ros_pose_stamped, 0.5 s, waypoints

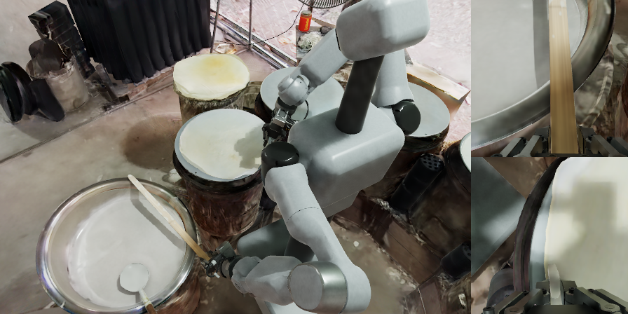R 272 67 818, 7 22 -97, 71 68 20, 10. L 41 444 662, 66 26 -71, 31 -95 -5, 26. Camera -415 549 1785, 57 -29 -77, -44 -90 1
right_pose: {position: {x: 0.2725, y: 0.0668, z: 0.8185}, orientation: {x: -0.384, y: -0.916, z: -0.117, w: 0.013}}
right_gripper: {position: 0.0096}
left_pose: {position: {x: 0.0413, y: 0.4441, z: 0.6615}, orientation: {x: -0.913, y: -0.137, z: -0.374, w: 0.086}}
left_gripper: {position: 0.0261}

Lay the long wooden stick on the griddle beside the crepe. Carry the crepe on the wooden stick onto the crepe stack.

right_pose: {position: {x: 0.2725, y: 0.0668, z: 0.8185}, orientation: {x: -0.383, y: -0.916, z: -0.116, w: 0.014}}
right_gripper: {position: 0.0000}
left_pose: {position: {x: 0.0534, y: 0.5900, z: 0.7901}, orientation: {x: -0.911, y: 0.136, z: -0.388, w: 0.028}}
left_gripper: {position: 0.0000}
